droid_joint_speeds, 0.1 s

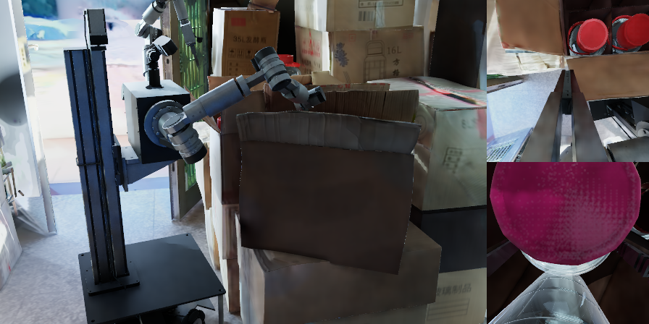R joints 29 75 -43 -75 100 54 68, 560 -328 768, 47 -11 -87, -21 -98 1, 92. L joints -80 51 15 -89 -144 114 -43, 266 357 1094, 26 -7 -96, -27 -96 0, 0. Camera -349 -1654 1395, 36 87 -34, 92 -38 0

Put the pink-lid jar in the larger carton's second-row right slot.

[0.00, 0.00, 0.00, 0.00, 0.00, 0.00, 0.00, 0.06, 0.00, 0.00, 0.00, 0.00, 0.00, 0.00, 0.00, 1.00]
